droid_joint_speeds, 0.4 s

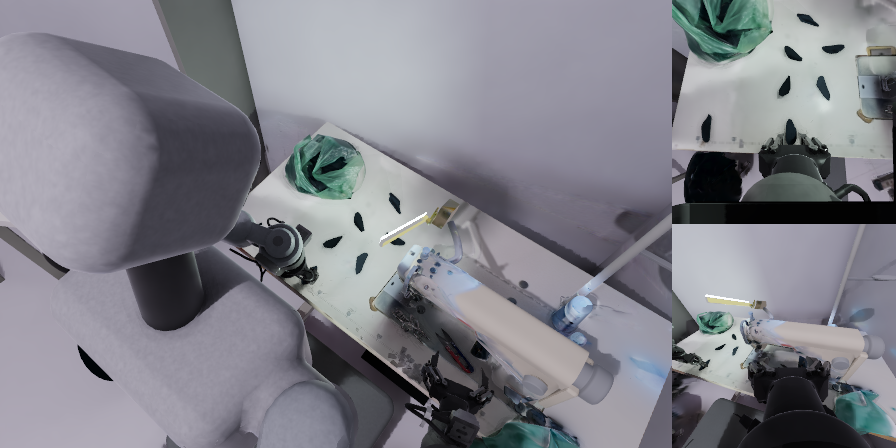R joints 43 -62 -107 138 41 -19 -18, 292 -330 227, 78 23 -58, 26 -96 -2, 89. L joints 29 -48 49 -112 -111 15 -77, 310 102 16, 25 1 -97, 4 -100 0, 36. Camera -26 -281 1159, 39 32 -86, 62 -79 -2

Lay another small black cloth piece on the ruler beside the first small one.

[0.00, 0.00, 0.00, 0.00, 0.00, 0.00, 0.00, 0.00, -0.45, 0.18, 0.03, -0.03, -0.28, 0.61, 0.20, 0.50]
